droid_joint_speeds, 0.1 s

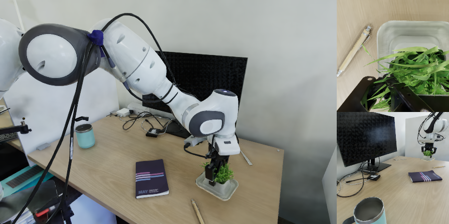R joints -12 47 -3 -88 3 136 60, 690 -174 92, 2 1 -100, 97 23 2, 63. Camera 218 -519 620, 54 74 -41, 81 -59 -1

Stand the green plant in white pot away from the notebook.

[-0.18, 0.41, 0.00, 0.55, 0.01, -0.14, -0.15, 0.74]
